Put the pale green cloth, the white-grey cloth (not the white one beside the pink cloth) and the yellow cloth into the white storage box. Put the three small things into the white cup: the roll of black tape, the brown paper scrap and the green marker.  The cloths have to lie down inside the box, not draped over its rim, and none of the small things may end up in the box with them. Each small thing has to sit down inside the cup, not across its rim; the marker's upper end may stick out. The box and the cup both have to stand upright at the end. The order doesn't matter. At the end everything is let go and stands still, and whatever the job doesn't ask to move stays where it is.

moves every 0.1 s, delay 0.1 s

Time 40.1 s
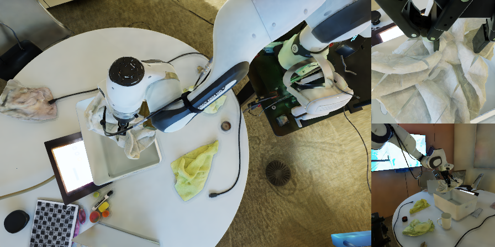C579 R444673278468594486495483401050e570576327

R472542491498504501490
R478548492498504500490
R481554492498503500490
R484546492498503500490
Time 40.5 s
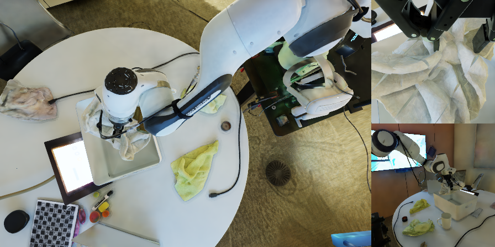C579 R437682277467593486494483402050e564586326

R487549494498503500490
R489550494498503501490
R490555495497503501490
R491544495497504501490
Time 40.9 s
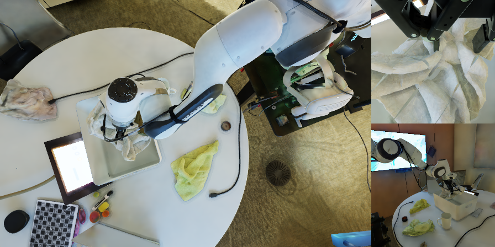C579 R436694276469594486494484401050e561595325

R491547495497504502490
R491546496497503502490
R492545495497503502490
R492543496497503502490
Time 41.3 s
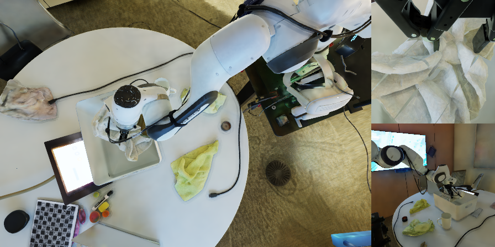C579 R436705276469594486494484402050e559603325

R492539496497503502490
R492535496497503502490
R493530496497504502490
R493523497497504501490
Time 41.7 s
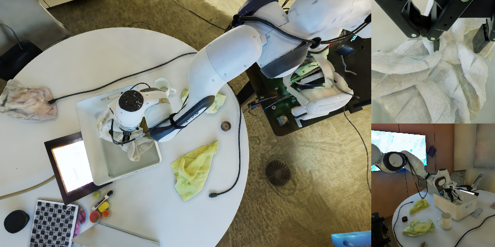C579 R435713276468594486494484401050e558610325

R494520497497504501490
R494519498497503501490
R496520498497503501490
R497522498498503501490
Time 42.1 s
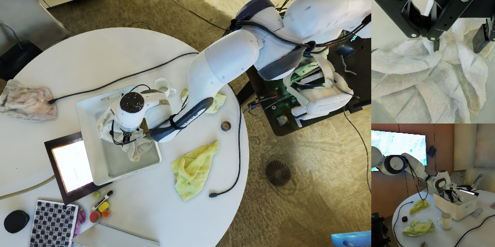C579 R435716275468594486494483402050e558614325

R497521498498503501490
R497520498498503501490
R496518499498503501490
R496516499498504501490
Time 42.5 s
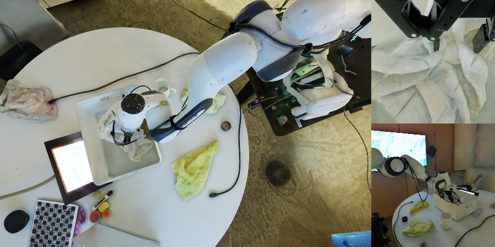C579 R435719275468594486495483402050e558617325

R496514500498504501490
R497513500498504501490
R498513500498503501490
R498512501498503500490
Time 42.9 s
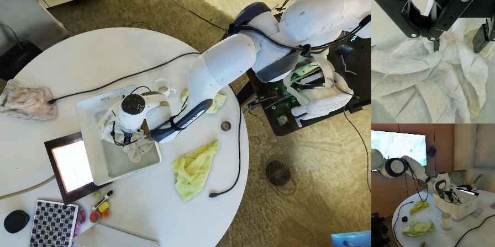C579 R434719275468594486494483402050e557618325

R498511500498503501490
R497508500
R498504499
hold
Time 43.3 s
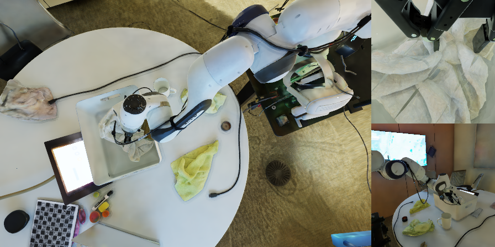C579 R434723275467593485491481402050e557621326

R500498499
R500497500
R500498501
R501499502
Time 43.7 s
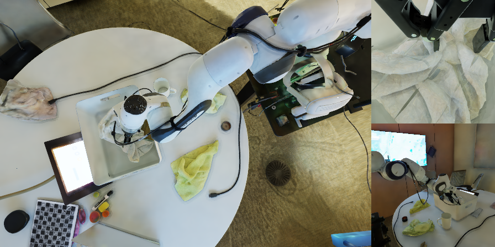C579 R433723275466593485491480402050e557622326

R501500502
R502500501
R502500501
R502500501
R502500501
R502500501
R502500501
R502500501
R502500501
R502500501
hold
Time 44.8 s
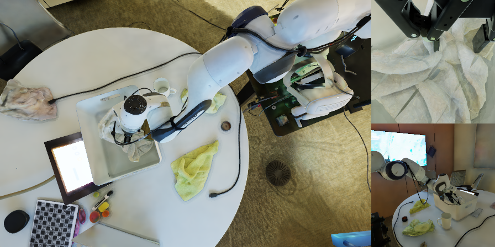C579 R433723275466593485491481402050e557622326

hold
R501498500
R501498500
R501498500
hold
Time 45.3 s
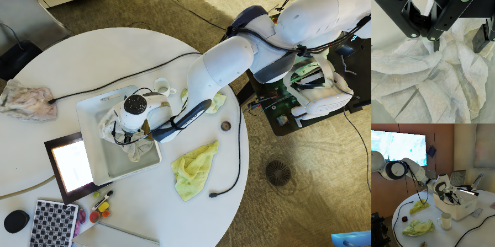C579 R434723275466593485491481402050e557621326

hold
hold
hold
hold
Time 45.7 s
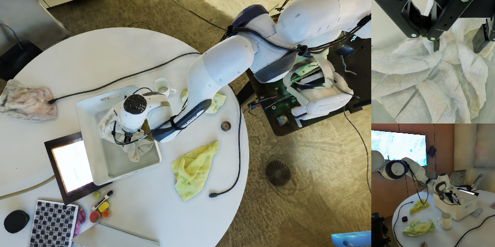C579 R434722275467593485491481402050e557620326

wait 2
R499500499500499500538
R499500499500499500538
R499500499500499500538
R499500499500499500531
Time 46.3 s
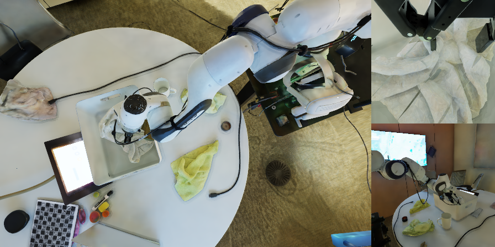C579 R434722275467593485491481402061e557620326

R499500499500499500522
R499500499500499500513
hold
hold
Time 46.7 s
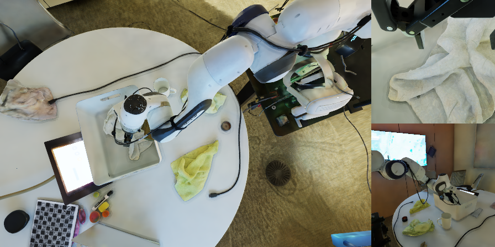C579 R434722275467593485491481402088e557620326

hold
hold
hold
hold
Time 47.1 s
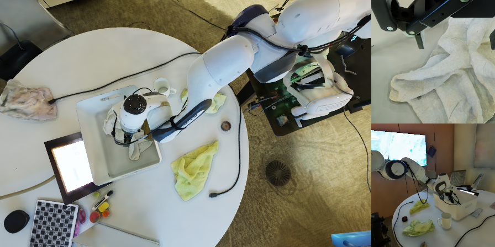C579 R434722275466593485492481402088e557620326

hold
hold
R499488501501497499500
R499474501502494499500
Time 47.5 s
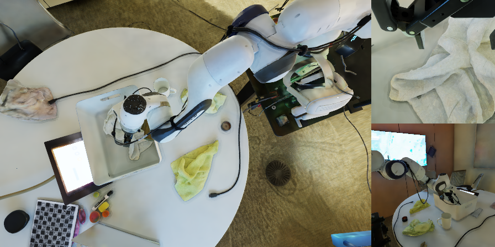C579 R434722275467593485492481402088e557620326

R502451502503489498500
R506432504504486497500
R516420508505483496500
R526416512506482495500
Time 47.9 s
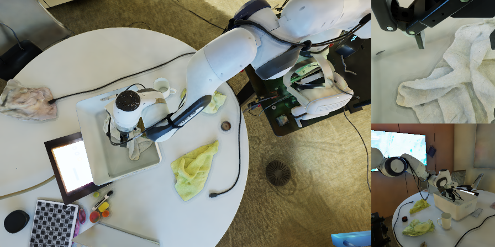C579 R432710274468593484503484401088e557614327

R541421516506481494500
R553428518507480493500
R562447519506482494500
R567463519506484494500
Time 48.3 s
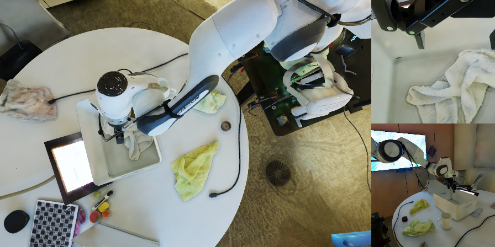C579 R436686276474595483522489403088e560593329

R570476520506485495500
R558487518505489496500
R558493517504490497500
R558496515504491498500
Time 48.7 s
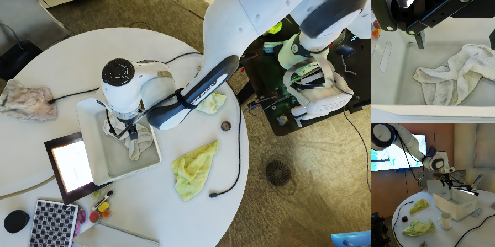C579 R450678279481597484535492407088e566577332

R561498514503490498500
R551497512502492500500
R551499509503492500500
R552501506503491501500
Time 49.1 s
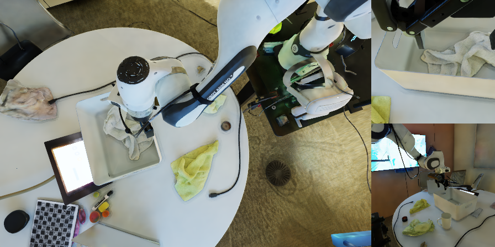C579 R463679280486598485544493411088e572568334

R556504503503490501500
R547503503502492501500
R547506500503491501500
R546508499503491501500
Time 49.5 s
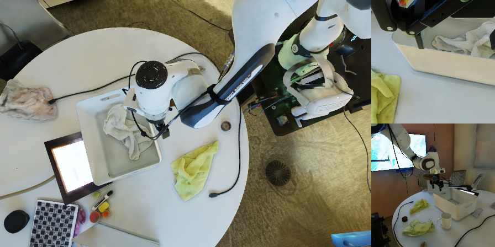C579 R475681279489598487553494415088e577563335

R549511496503489501500
R541508497502492501500
R541509495502492501495
R541510495502491501495
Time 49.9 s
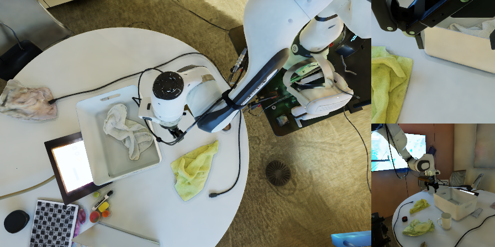C579 R487685275492599488561496421087e580560334

R545512493503490501500
R537510495502492502500
R538510494502492502500
R539511493502492502500
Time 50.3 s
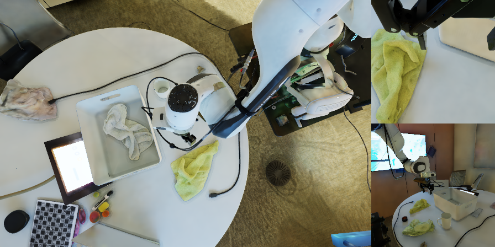C579 R498689271495599491569497428083e582559332

R543512492502491501500
R536509495501493501500
R537511495501492501500
R537513495502491502500
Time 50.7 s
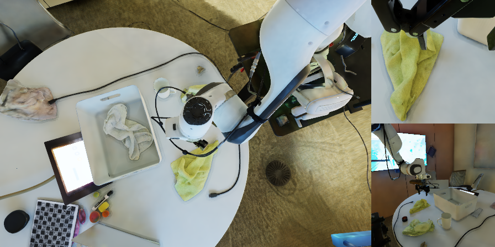C579 R509694266498600493576497435083e584559329

R540516493502489501500
R534513495502491502500
R533517494501491501500
R532522494502491501500
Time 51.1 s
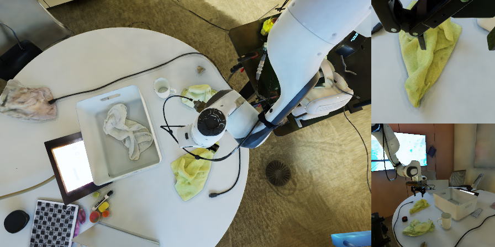C579 R518698263499600495582498443083e585559327

R531525493502491501500
R529529493501491501500
R525528493501492501500
R520526495500494501500
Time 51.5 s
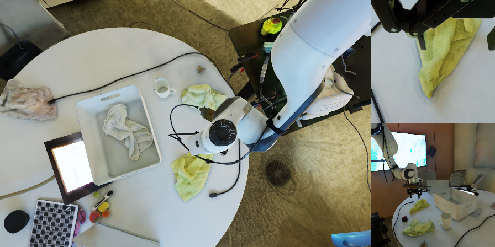C579 R527704260501600498587498451083e586561324

R513520498500496502500
R510516499500496502500
R508514500500497502500
R506512500499497502500
